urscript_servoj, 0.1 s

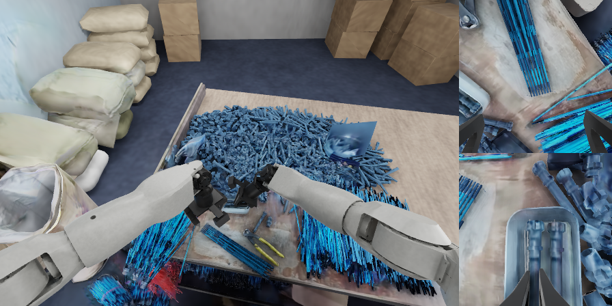R joints -49 -17 80 46 -25 -13 52, 618 34 40, -9 60 -79, 98 -9 -18, 8. L joints 40 40 -65 -90 -30 -6 80, 515 136 141, -11 -8 -99, -64 77 0, 89. Torso joints -148. Base. Camera 156 63 873, 66 0 -75, 0 -100 0
servoj([-0.8537, -0.2916, 1.3910, 0.7981, -0.4421, -0.2354, 0.9089]) # right
rq_move(231) # right
servoj([0.6996, 0.6991, -1.1427, -1.5766, -0.5282, -0.1110, 1.4048]) # left
rq_move(2) # left
set_torso([-0.148])
set_base([0.000, 0.000, 0.0000])

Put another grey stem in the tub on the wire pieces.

rq_move(255) # right
rq_move(12) # left
set_base([0.000, 0.000, -0.0001])
